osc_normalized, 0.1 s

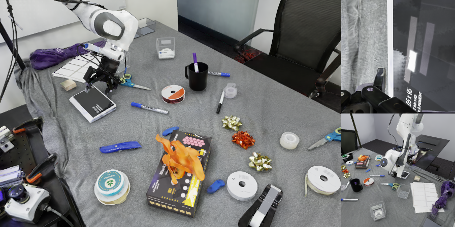R 434 111 42, -66 -6 -75, 75 7 -66, 85. Camera 267 -714 624, 40 62 -68, 81 -58 -6

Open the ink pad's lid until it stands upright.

[-0.034, -0.004, 0.070, 0.004, -0.002, -0.001, -0.95]
